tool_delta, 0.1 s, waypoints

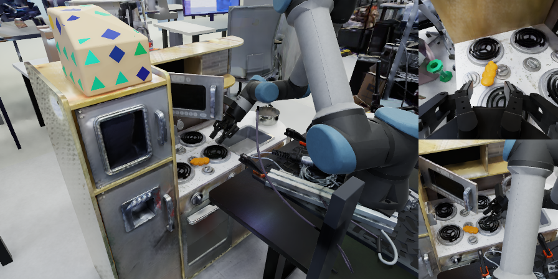R 32 597 986, -61 69 -38, -45 10 89, 51. Camera 703, 0 52 85, 100 0 0

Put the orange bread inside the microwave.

R485503530504502496501
